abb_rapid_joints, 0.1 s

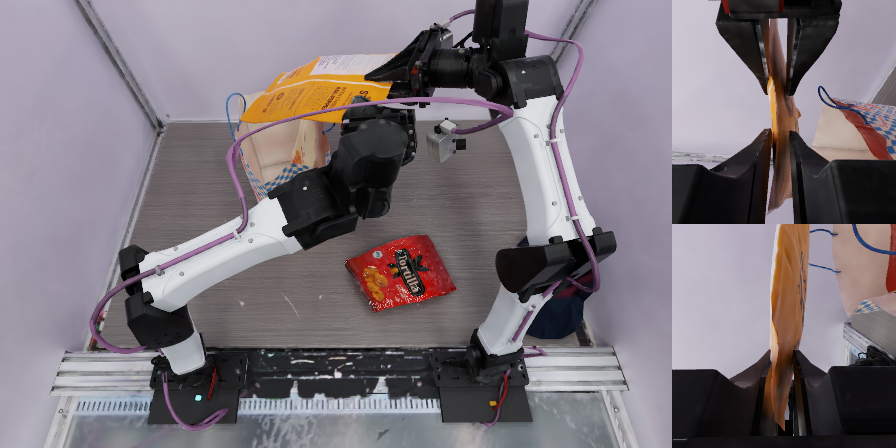R joints 12 105 130 -49 -51 68, 383 -66 456, 39 89 -26, -8 -25 -97, 15. L joints -67 103 113 -16 -55 71, 323 -45 457, 98 -20 -6, -11 -25 -96, 14. Camera -115 -6 855, 50 1 -87, -1 -100 -1
T_ROB_R: MoveAbsJ [11.8,105.4,129.7,-49.1,-51.5,68.4], vmax, fine, tool0;
T_ROB_R: g_MoveTo 15.2;
T_ROB_L: MoveAbsJ [-67.1,102.5,112.8,-15.5,-55.5,70.6], vmax, fine, tool0;
T_ROB_L: g_MoveTo 14.2;

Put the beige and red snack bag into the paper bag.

T_ROB_R: MoveAbsJ [11.8,105.2,129.7,-49.1,-51.8,68.5], vmax, fine, tool0;
T_ROB_R: g_MoveTo 11.3;
T_ROB_L: MoveAbsJ [-67.0,102.6,112.4,-15.2,-55.0,71.0], vmax, fine, tool0;
T_ROB_L: g_MoveTo 6.7;
